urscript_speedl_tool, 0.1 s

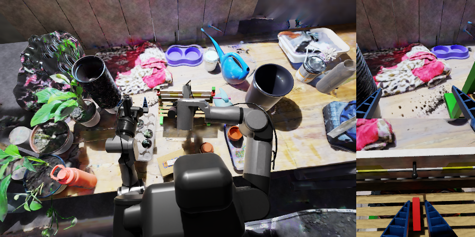R 25 956 485, 2 82 57, 100 0 -4, 22. L -239 900 496, 4 23 97, 100 0 -4, 101. Camera 1137, -2 92 39, 100 2 0

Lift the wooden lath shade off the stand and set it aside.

speedl(in_tool([-0.004, 0.004, -0.002, 0.06, 0.05, -0.02]), a=5) # right
rq_move(255) # right
speedl(in_tool([0.000, 0.000, 0.000, 0.00, 0.00, 0.00]), a=5) # left
rq_move(0) # left
